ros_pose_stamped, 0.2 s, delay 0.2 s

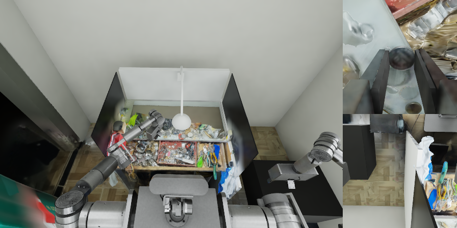R 183 -492 311, 2 0 -100, -1 100 0, 80. L 597 154 12, 1 0 -100, -87 50 -1, 18. Camera -96 13 1143, 63 2 -77, 3 -100 0
right_pose: {position: {x: 0.1835, y: -0.4916, z: 0.3109}, orientation: {x: -0.007, y: 1.000, z: -0.001, w: 0.010}}
right_gripper: {position: 0.0800}
left_pose: {position: {x: 0.5967, y: 0.1543, z: 0.0120}, orientation: {x: -0.501, y: 0.866, z: -0.002, w: 0.005}}
left_gripper: {position: 0.0184}

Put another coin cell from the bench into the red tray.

right_pose: {position: {x: 0.1821, y: -0.4919, z: 0.3088}, orientation: {x: -0.008, y: 1.000, z: -0.002, w: 0.010}}
right_gripper: {position: 0.0792}
left_pose: {position: {x: 0.5864, y: 0.1415, z: 0.0307}, orientation: {x: -0.495, y: 0.869, z: -0.011, w: 0.006}}
left_gripper: {position: 0.0132}
